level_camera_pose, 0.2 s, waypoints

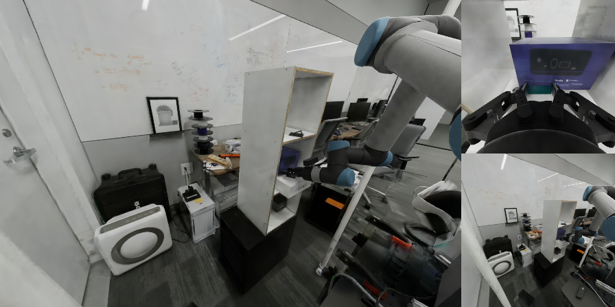R 341 426 733, -53 36 77, 83 0 56, 51. Camera 216, 1 40 92, 100 -2 0
R585606433447536577583500556051

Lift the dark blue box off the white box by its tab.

R585607434448536577583501556011
